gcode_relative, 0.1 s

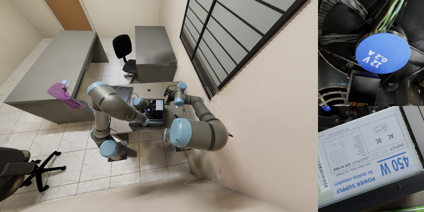R 400 -199 215, 10 30 -95, 89 -44 -4, 27. L 432 -59 98, 25 -47 -85, 88 48 0, 12. Camera -110 5 1075, 48 -12 -87, -13 -99 6

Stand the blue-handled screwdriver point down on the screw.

T1 G91 G1 X-2.8 Y-4.3 Z-0.8 A0.1 B-0.1 C-0.9 S26.8
T2 G91 G1 X-0.7 Y0.8 Z4.3
